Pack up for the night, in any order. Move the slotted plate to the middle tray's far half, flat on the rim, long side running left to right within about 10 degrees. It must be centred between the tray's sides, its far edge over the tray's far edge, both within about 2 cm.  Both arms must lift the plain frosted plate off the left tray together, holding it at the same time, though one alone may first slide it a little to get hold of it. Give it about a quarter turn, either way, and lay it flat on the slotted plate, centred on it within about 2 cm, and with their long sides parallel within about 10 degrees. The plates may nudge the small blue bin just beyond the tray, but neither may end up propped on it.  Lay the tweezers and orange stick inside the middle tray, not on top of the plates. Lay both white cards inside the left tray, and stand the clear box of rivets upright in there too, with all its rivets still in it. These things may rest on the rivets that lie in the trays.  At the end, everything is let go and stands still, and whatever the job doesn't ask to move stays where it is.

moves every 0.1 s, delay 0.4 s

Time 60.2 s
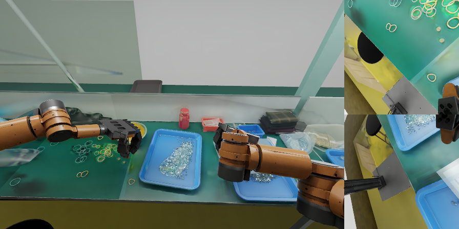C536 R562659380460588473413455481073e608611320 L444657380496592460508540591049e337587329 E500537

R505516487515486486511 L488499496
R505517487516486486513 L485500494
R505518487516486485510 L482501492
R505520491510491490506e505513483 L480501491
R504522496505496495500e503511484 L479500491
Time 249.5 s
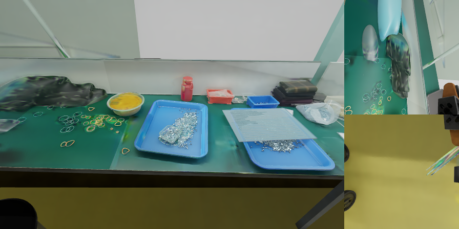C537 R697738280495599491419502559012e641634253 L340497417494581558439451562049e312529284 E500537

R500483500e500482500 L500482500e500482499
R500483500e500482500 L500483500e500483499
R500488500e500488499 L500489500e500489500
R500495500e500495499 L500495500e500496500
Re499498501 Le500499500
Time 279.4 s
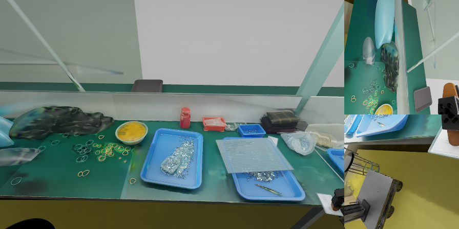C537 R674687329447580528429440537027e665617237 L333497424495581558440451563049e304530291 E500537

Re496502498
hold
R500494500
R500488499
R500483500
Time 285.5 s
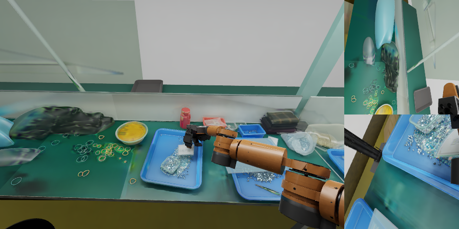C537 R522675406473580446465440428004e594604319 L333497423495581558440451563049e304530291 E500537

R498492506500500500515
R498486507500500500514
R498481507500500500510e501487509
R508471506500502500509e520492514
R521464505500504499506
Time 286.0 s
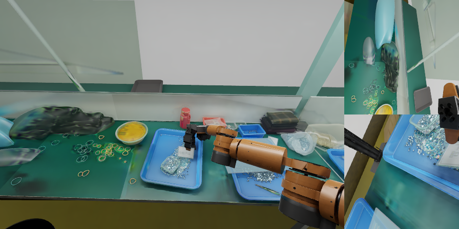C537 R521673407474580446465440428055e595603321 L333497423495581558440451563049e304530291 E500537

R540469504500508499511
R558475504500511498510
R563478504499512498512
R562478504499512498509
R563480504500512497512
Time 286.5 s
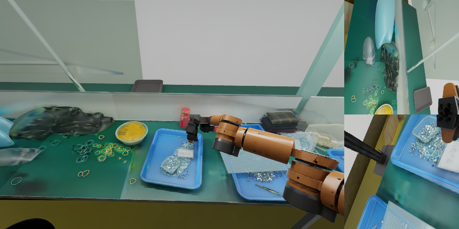C537 R528659410472580447460440431075e602601325 L332497423495581558440451563049e304530291 E500537

R564483504500513497510
R564489503499513498512
R565493503499512498510
R566499503500513497513e527506491
R566503503500513497510e525506489
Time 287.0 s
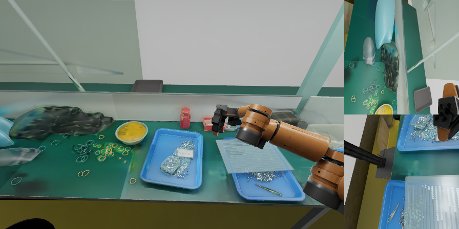C537 R566647412463581455440442444101e627604326 L333497424495581558440451563049e304530291 E500537

R564510503499513498512
R565514503499513497510
R565517502499512497513
R564519502499512497509
R557518502499511497510
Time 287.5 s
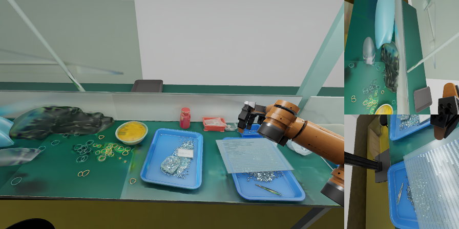C537 R602647414456583464426444462128e642605322 L333497424495581558440451563049e304530291 E500537

R550515502500510498508
R535510501500507498505
R522507500499504499500
R510503500
R502500500
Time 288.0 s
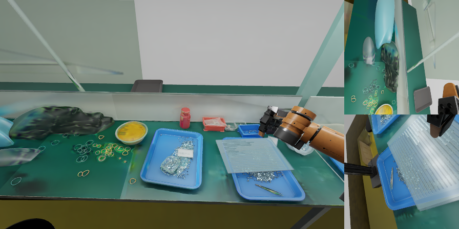C537 R634656415453584473417448480149e653606317 L333497424495581558440451563049e304530291 E500537

hold
hold
R500508500
R500516501
R500520501
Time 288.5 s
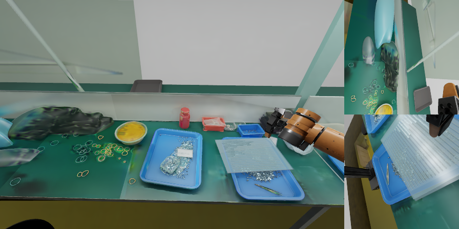C537 R640658415453585474416448483150e655606316 L333497424495581558440451563049e304530291 E500537

R500523501
R501520502
R503516503
R503512504
R502509503
R502507502
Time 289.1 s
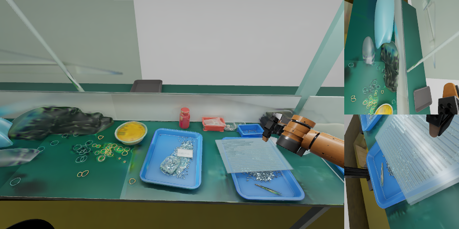C537 R640667416453585474416448483150e653608315 L333497424495581558440451563049e304530291 E500537

R502506502
R501505501
R500505500
R500503500
hold
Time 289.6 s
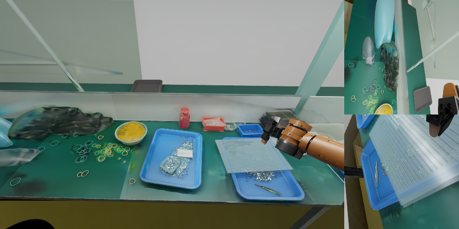C537 R641673418453585474416448483150e651609315 L333497424495581558440451563049e304530291 E500537

hold
hold
hold
hold
R501500497500499500500
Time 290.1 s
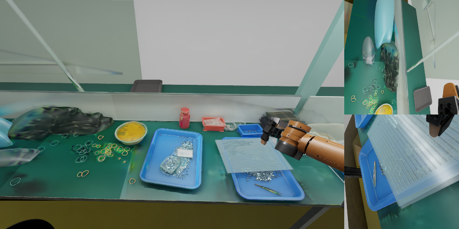C537 R641675418453585474416448483150e651609315 L333497424495581558440451563049e304530291 E500537

R501500493500498500500
R502501491500497500500
R504501490500496499500
R504501489500496499500
R503501489500497500500
R504500488500497500500
R504500488500496500500
R504500489500496500500
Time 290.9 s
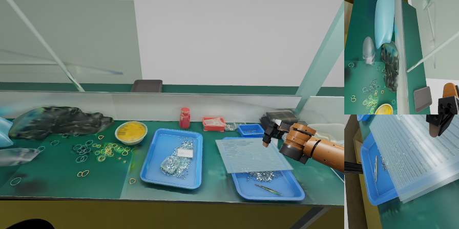C537 R642675413456585472417449478150e656610311 L333497424495581558440451563049e304530291 E500537

R504500489500496500500
R504501489500496500500
R504501489500496500500
R504500490499497500500
R503500492499498500500
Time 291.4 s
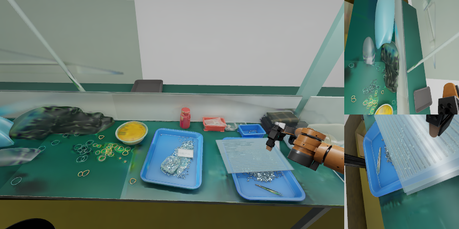C537 R644675407458585469419449471150e663610305 L333497424495581558440451563049e304530291 E500537

R502500496
hold
hold
hold
R500500500500497500500
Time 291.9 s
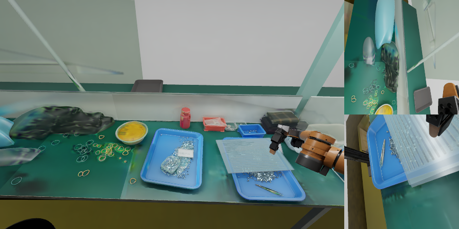C537 R645675403459585466421448468150e668609301 L333497424495581558440451563049e304530291 E500537

R500500500500493500500
R502500495500492500500
R504500490500491500500
R505500485500492500500
R506500482500493500500
R507501481500494499500
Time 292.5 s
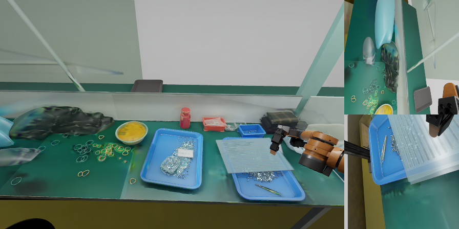C537 R645675402462585462424449461150e671608298 L333497424495581558440451563049e304530291 E500537

R507501481500495499500
R505500482500495500500
R505500481500495500500
R505501480500496500500
R505501481499497500500
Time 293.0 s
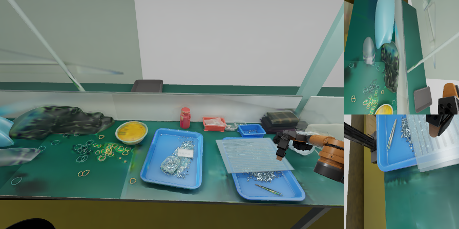C537 R647675394468585458429449451150e678604291 L333497424495581558440451563049e304530291 E500537

R505501481499496500500
R505500481500497500500
R506500481500497499500
R505501481500497499500
R505501481500498500500
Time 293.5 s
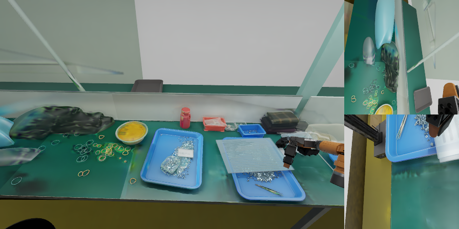C537 R649675384471585456434449445150e684600282 L333497424495581558440451563049e304530291 E500537

R506501481499497500500e509488485
R506500482e508488486
R506500483500498500500
R504501487
R503501490500499500500
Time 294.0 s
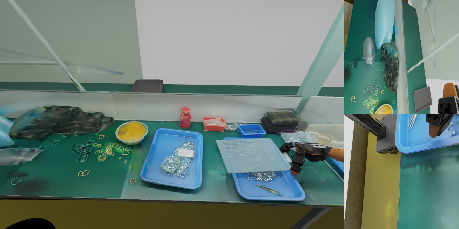C537 R652675374474585454437449441150e689597273 L333497424495581558440451563049e304530291 E500537

R503500488
R505501486499498500500
R506501484499497500500
R507500482
R507501481500498500500
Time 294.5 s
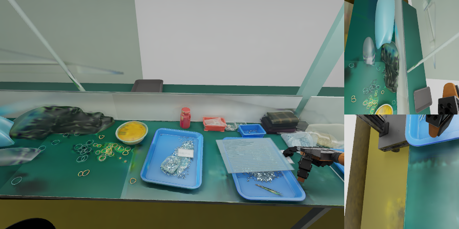C537 R654675366475585453439449439150e691594266 L333497424495581558440451563049e304530291 E500537

R507501481
R506500485500499500500
R504500488
R503500494
Re502496501
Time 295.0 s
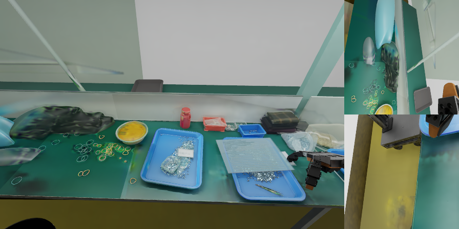C537 R658675356477585452442449437150e693591257 L333497424495581558440451563049e304530291 E500537

hold
hold
hold
hold
R500494503499499500495
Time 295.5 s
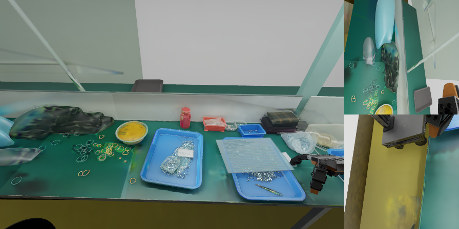C537 R659675354477585452442449436150e693590253 L333497424495581558440451563049e304530291 E500537

R499488507499499500495
R499484513499500499491
R498482518499500499492
R495488532499501500492
R492495543499502500493
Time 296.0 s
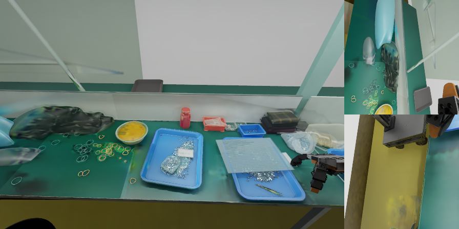C537 R659673355478584451443448436145e694586258 L333497424495581558440451563049e304530291 E500537

R492496547499501499493
R492496547499501499493
R493495548500502499492
R492495547500502500493
R493501534
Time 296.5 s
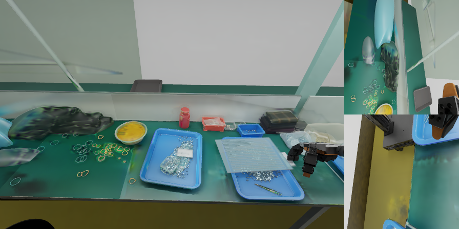C537 R656668373477582448441446440122e694581276 L333497424495581558440451563049e304530291 E500537

R495508521e489507517
R498512509e493506509
R501511502
R500506500
hold
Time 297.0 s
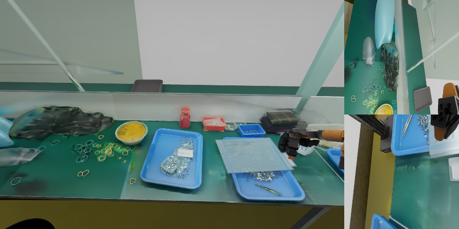C537 R652669392476582448440446442114e688584294 L333497423495581558440451563049e304530291 E500537

hold
hold
R501501500
hold
R502501495
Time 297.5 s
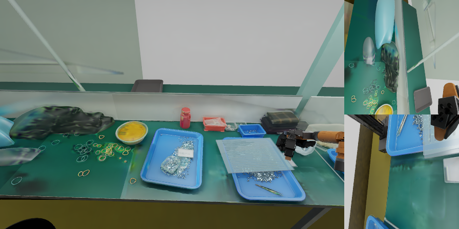C537 R652672393476582449440446441114e686586296 L333497424495581558440451563049e304530291 E500537

R503501491
R503501486
R504501482
R505501481499499500500
R504501480
R504501481500499500500
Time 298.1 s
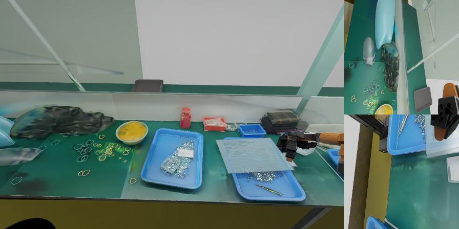C537 R653673390476582449440446441114e687586293 L333497424495581558440451563049e304530291 E500537

R505501481
R505501480500499500500
R504501480
R504501480499499500500
R505501481
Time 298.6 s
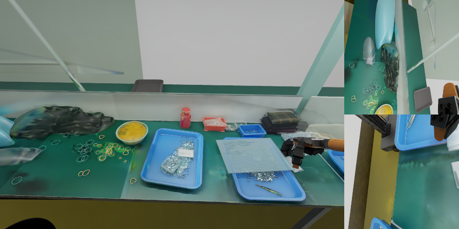C537 R655673380477582448441446441114e692583285 L333497424495581558440451563049e304530291 E500537

R505501481500499499500
R504501480
R504501480500499500500
R505500481
R505500481
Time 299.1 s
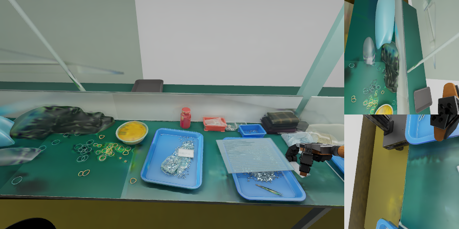C537 R657673369478582448442446439114e695581275 L333497424495581558440451563049e304530291 E500537

R505501481499499500500
R504501485
R503500488
R501500493
hold
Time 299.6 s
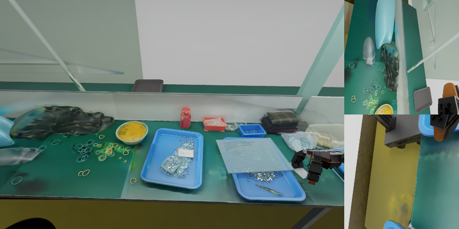C537 R659673360479582447443446438115e697580266 L333497424495581558440451563049e304530291 E500537

hold
hold
R500493502
R500487503
R499492518506500501495
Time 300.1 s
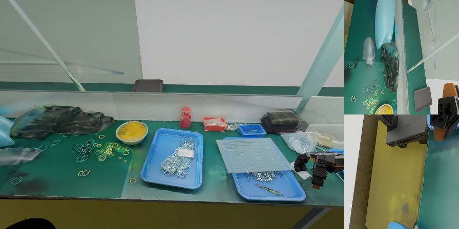C537 R660673356479582447443446438114e697581262 L333497424495581558440451563049e304530291 E500537

R497498533512500501495
R495503538514501502500
R495507540515502502500
R496512526510502502500
R496514512504501502500
R498513505e489515500
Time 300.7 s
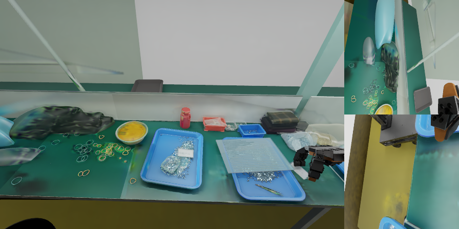C537 R660670366479588457443453432108e694588261 L333497424495581558440451563049e304530291 E500537

R499511501
R501506500
hold
hold
hold
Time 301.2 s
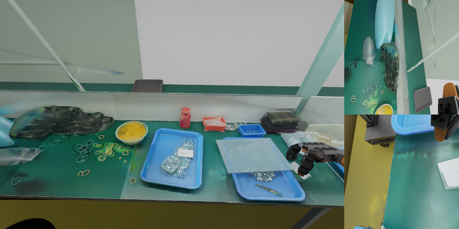C537 R658676375477592469443461428108e683608259 L333497424495581558440451563049e304530291 E500537

R500501500
hold
R501501496
R501501491
R502501486500502500500
R502501483500503500500
R502501482
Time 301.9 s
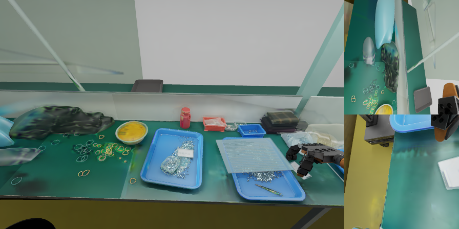C537 R659678375477592469443461428109e681609257 L333497424495581558440451563049e304530291 E500537

R503501481500502500500
R503500481500503500500
R502500481500503501500
R501500482
R501501482499502500500
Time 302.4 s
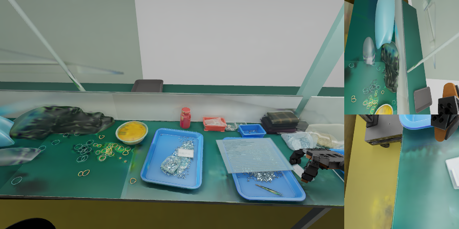C537 R660678366476592470440461430109e679610249 L333497424495581558440451563049e304530291 E500537

R502501481499503500500
R502500481
R501500482500502500500
R501501482500503500500
R501501481500503500500
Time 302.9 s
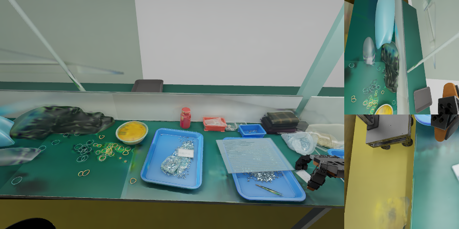C537 R661678356474592471437461433109e676610238 L333497424495581558440451563049e304530291 E500537

R501500481
R500500485500502500500
R501500489
R500500494
hold
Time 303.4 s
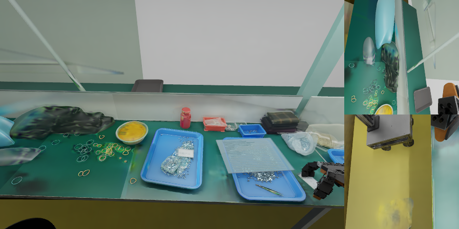C537 R661678347473592472435461435109e671610229 L333497424495581558440451563049e304530291 E500537

hold
hold
R499500495500502500500
R498500491500504500500
R497500487500507500500
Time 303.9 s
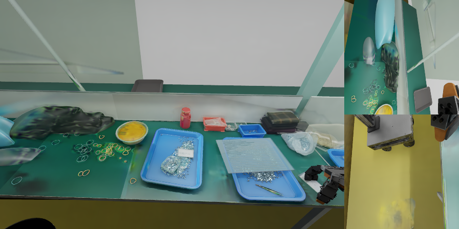C537 R661678343473592472434461436109e666609223 L333497424495581558440451563049e304530291 E500537

R496500483500509500500
R494500481500508501500
R495500482500508501500
R496501482500509500500
R495501482500509500500e482495485
R495500485500507501500e494491489
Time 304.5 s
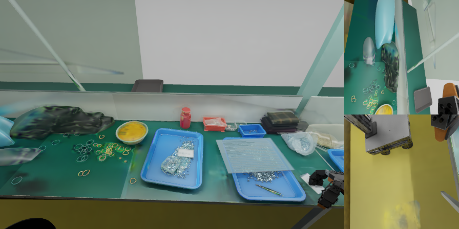C537 R660678336470592476427461444109e659610217 L333497424495581558440451563049e304530291 E500537

R498501488499505499500
R499500494499503500500
hold
hold
hold
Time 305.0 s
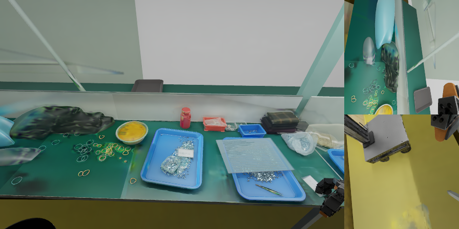C537 R658678328466592481419461456109e649609210 L333497424495581558440451563049e304530291 E500537

hold
Re511494501
Re525488503
Re529485505
Re529485507
Re529484509
Re529484511
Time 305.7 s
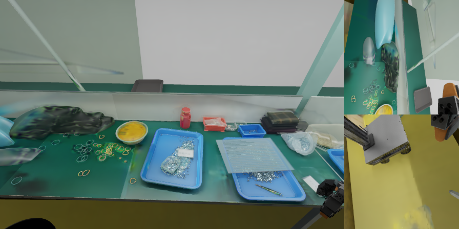C537 R657678327465592481419460457109e651607210 L333497424495581558440451563049e304530291 E500537

Re528484513
Re527485515
Re525485517
Re524485518
Re523485520
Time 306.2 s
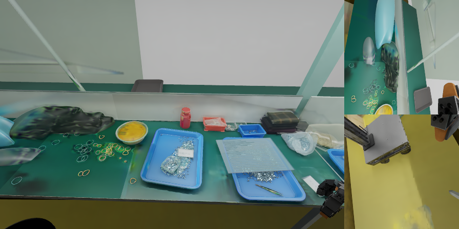C537 R657678327465592481419460457109e667599214 L333497424495581558440451563049e304530291 E500537

Re522486522
Re521486523
Re519486525
Re518487526
Re516487527
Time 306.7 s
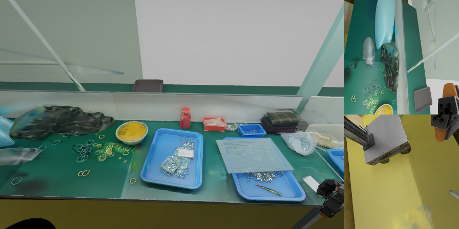C537 R657678327465592481419460457109e680591224 L333497424495581558440451563049e304530291 E500537

Re515488529
Re513489530
Re511490530
Re509490531
Re508491532
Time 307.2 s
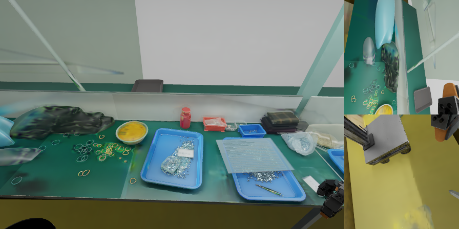C537 R658678327465592481419460458109e690583238 L333497424495581558440451563049e304530291 E500537

Re505492531
hold
hold
hold
hold
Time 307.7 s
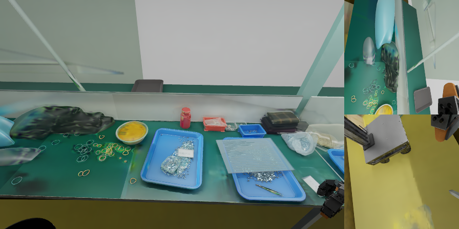C537 R658678327465592481419460458109e696577254 L333497424495581558440451563049e304530291 E500537

R499494501
R499488503
R504487516500491500500
R509489527501483500500
R514493533501478498500
R515497537500475498500
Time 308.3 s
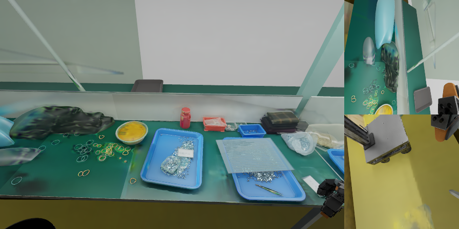C537 R657676327466592481419460457109e697572260 L333497424495581558440451563049e304530291 E500537

R517497538501475498500
R516497537501475498500
R511503525501484498500
R508509514501493497500
R502512505
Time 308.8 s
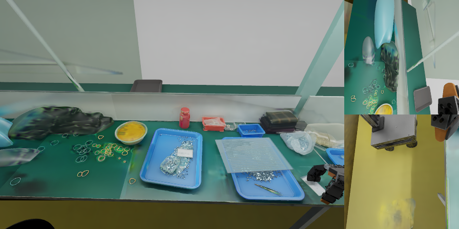C537 R662673343473591470441460430109e698558274 L333497424495581558440451563049e304530291 E500537

R500510502
R499506500
hold
hold
hold
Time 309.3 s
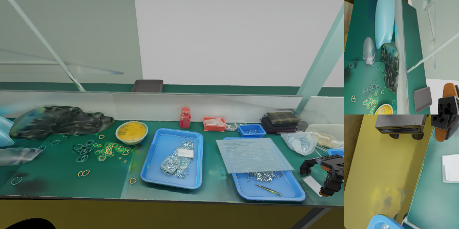C537 R666677352483592466455461419108e697559279 L333497424495581558440451563049e304530291 E500537

hold
R500501500
R500501495500502501500
R500501491500503500500
R499502486500504500500
R498501483500506501500
R498501481499506500500
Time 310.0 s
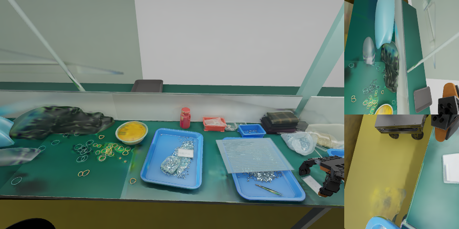C537 R666678351482592466455461420108e698561278 L333497424495581558440451563049e304530291 E500537

R497501481499505500500
R497501481500506501500
R497500481500506501500
R496500482499506500500
R496501482499506500500
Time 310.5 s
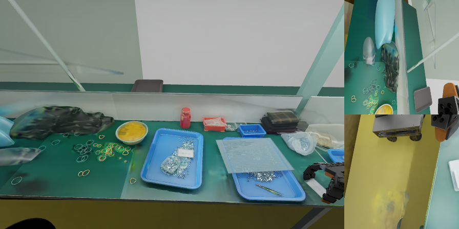C537 R665678344479592468448462424109e698560274 L333497424495581558440451563049e304530291 E500537

R496501485500504501500
R497501488500503501500
R499500494
hold
hold
